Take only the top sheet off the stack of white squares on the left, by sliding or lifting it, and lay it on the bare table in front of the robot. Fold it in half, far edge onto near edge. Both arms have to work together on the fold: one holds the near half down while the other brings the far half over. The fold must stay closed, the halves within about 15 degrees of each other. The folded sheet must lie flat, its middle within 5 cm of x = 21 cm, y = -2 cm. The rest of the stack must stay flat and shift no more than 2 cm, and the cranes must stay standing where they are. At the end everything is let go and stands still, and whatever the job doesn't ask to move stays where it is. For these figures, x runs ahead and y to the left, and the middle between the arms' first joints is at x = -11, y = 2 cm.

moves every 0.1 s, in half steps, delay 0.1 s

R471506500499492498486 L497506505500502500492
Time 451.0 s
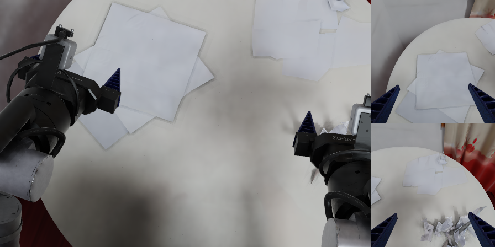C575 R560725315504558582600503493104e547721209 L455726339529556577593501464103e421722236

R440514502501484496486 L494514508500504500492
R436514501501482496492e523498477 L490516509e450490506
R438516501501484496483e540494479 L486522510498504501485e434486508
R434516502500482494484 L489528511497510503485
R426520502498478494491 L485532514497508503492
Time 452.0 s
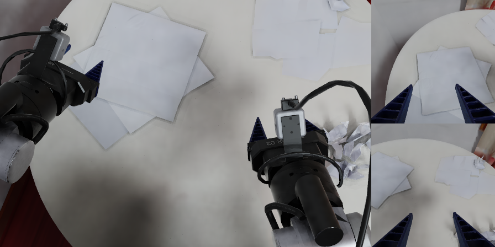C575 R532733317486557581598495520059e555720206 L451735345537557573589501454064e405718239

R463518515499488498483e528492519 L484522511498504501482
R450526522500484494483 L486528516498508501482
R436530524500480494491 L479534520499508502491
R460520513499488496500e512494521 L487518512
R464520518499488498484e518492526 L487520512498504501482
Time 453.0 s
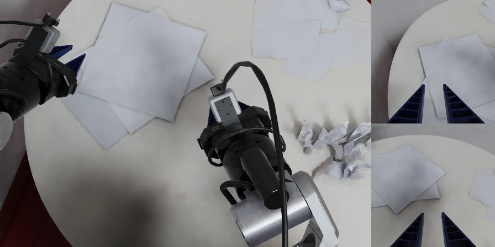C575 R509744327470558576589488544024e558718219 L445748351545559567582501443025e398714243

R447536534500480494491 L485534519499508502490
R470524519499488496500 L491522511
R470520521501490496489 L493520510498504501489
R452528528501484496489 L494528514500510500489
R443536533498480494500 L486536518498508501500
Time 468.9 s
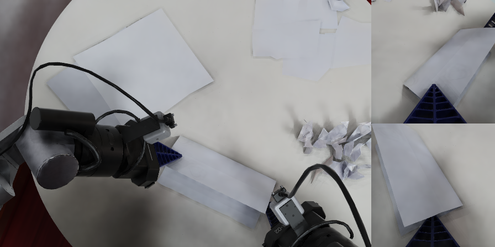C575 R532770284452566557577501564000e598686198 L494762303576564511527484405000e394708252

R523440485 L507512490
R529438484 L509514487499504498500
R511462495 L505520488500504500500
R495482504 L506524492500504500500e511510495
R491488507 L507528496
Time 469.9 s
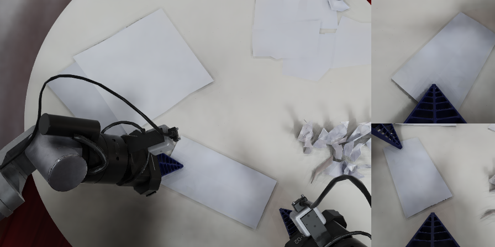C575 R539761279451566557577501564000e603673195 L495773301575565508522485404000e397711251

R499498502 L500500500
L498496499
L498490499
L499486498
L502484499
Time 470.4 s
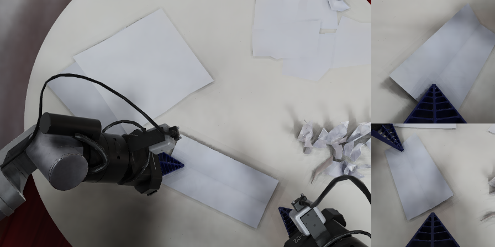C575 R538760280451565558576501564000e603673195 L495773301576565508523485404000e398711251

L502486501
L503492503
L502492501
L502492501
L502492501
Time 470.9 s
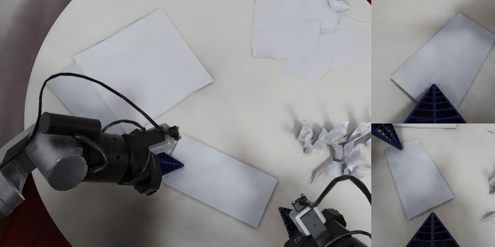C575 R538760280451565558577501564000e603673195 L495772301575565508522485404000e397711251

L504494501
L502496501
hold
hold
hold
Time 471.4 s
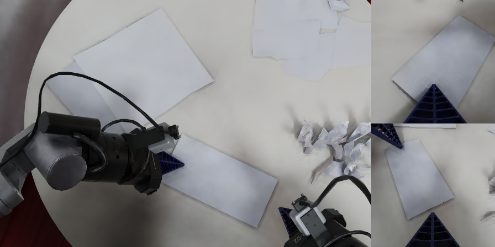C575 R538760280451565558576501564000e603673195 L495771301576565508523485404000e396710251

hold
R501492496500500500526 L489486499500500500529
R502486491500500500526 L479472498500500500529
R502482491500500500540 L468460497498500501540
R502482491500500500529 L465458495498500501540
R500488494500500500516 L477474498500500500531
R500490494500500500529 L480480495500500500540
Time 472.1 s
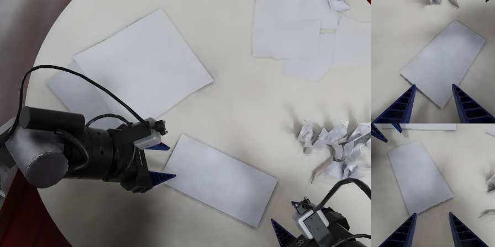C575 R539757278451565558577501564050e604670193 L489762301576564508522485404060e391706251

R500488494500500500526 L478476494500500500537
R501488496500500500514 L479476498500500500522
R501490496 L482482497498500501506
R501492496500500500527 L485486498
R501492496500500500527 L487488497
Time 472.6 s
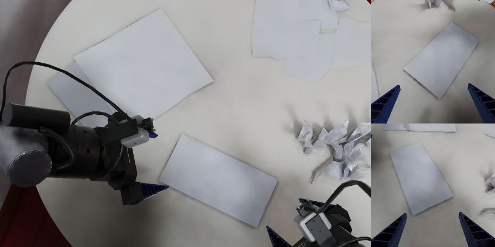C575 R539755277451565558577501564083e604668192 L485757300576564507522485404102e386703250

R501492496500500500514 L489492497
R501494496 L489494499
R499494498 L489492499
R499494498 L489492499
R499494496 L491494496
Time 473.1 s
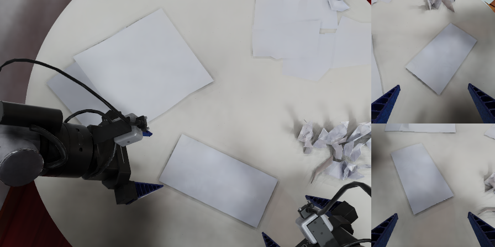C575 R539754276451565558577501564102e604666192 L483754300576564507522485404102e384701250

R501496498 L495498497
hold
hold
hold
hold
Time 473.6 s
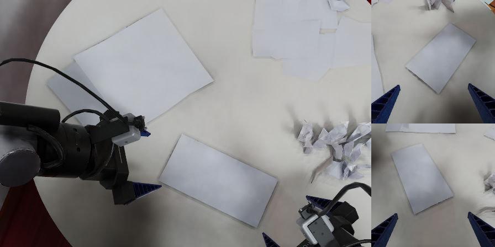C575 R539753276451565558577501564102e604666191 L482753300576564507522485404102e384701250

hold
hold
hold
hold
hold
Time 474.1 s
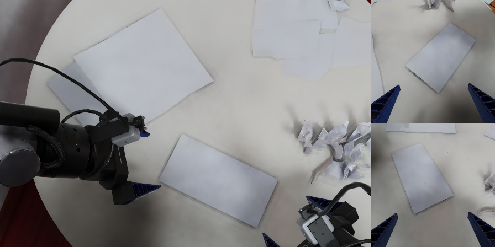C575 R539753276451565558577501564102e604666191 L482753300576564507522484404102e384701250

hold
hold
hold
hold
hold
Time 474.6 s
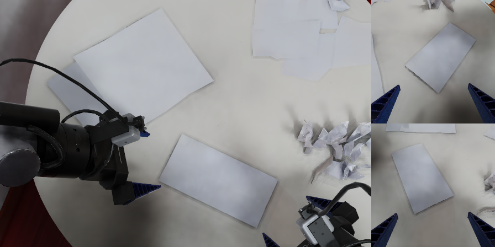C575 R539753276451565558577501564102e604666191 L482753300576564507522484404102e384701250

done
